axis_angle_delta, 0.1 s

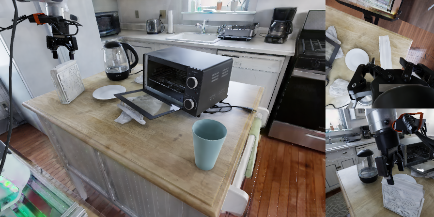R 453 279 195, -26 -7 -96, -30 95 2, 88. Camera -9 -562 415, 72 45 -53, 51 -86 -4

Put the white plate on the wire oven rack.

position: -0.4 -3.6 0.1; rotation: 0.55 -0.29 -0.78 10.9; gripper: 8.8
